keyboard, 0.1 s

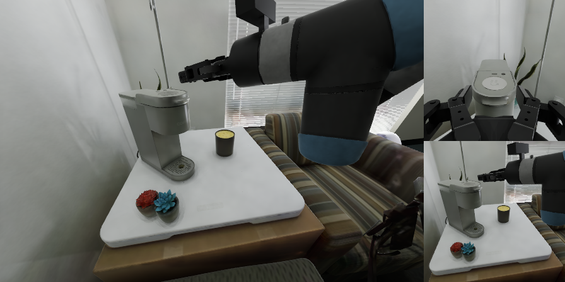R -37 24 337, -79 18 58, 59 0 80, 62. Camera 378, -1 50 86, 100 2 0

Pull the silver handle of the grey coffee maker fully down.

> d7 r1 s5 z23
